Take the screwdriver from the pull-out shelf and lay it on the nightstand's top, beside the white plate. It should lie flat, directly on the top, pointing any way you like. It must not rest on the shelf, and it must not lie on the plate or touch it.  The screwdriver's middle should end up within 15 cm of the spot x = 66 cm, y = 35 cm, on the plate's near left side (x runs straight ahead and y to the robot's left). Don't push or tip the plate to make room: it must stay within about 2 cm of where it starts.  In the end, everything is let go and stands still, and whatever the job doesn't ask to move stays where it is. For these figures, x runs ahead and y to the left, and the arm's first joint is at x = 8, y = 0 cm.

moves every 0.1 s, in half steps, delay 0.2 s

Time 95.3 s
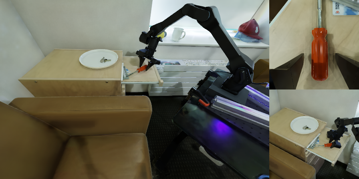C545 R522602403470590470436505577041

R500500500502500501475
R500500500500500500475
R500500500500500500475
R498488499
R500480500
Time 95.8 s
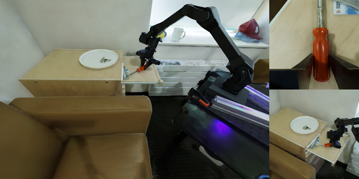C545 R522602403471590469436506577025

R494456498
R489438495
R469432485502502501490
R455440478499506502490
R446448472499512502490
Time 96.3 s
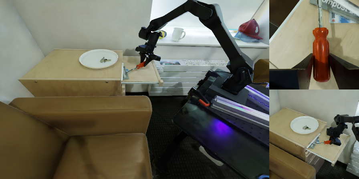C545 R520591402471591470436505577025

R446452469499518504490
R452460474499518504490
R461468479499514502490
R478480489499506502490
R494492498
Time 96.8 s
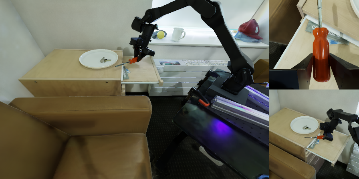C545 R507581395466590473446505584025

hold
hold
hold
hold
R496502499502502501490
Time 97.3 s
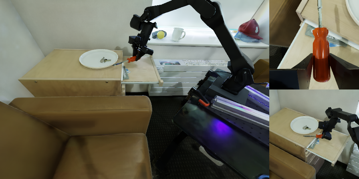C545 R506580395466590473447505585025

R479506495503508500490
R462512488502516497490
R445514481501522498490
R432518474502528501490
R423516467503532502490
R417516461501534506490
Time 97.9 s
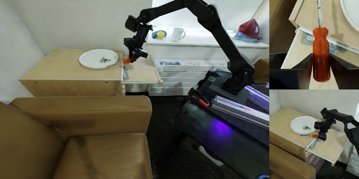C545 R496583391463591481459503591025

R416514456500536507490
R420512453497536510490
R427506454497532510490
R438506456497528510490
R454502468496520509490
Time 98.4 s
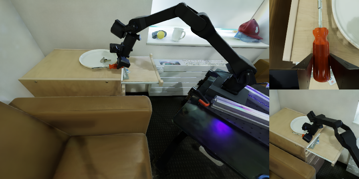C545 R476588380455589494488501599025

R475502480497512505490
R489500495499506502490
hold
hold
hold
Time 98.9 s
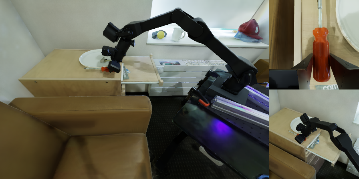C545 R470588375452587498498501600025

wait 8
R500502500
R502508501
R502510501
R502508501499500502490
R500508500
R500508500
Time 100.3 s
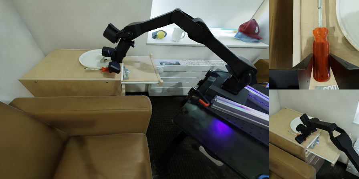C545 R471590375451587498498501600025

R502508501
R500508500
R500508500
R500508500
R501510498
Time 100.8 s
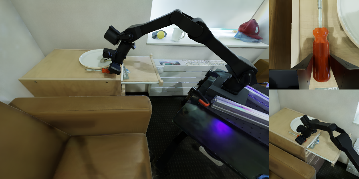C545 R471592376451587498498502600025

R500508500
R501510498
R500510500
R501512498
R501512498
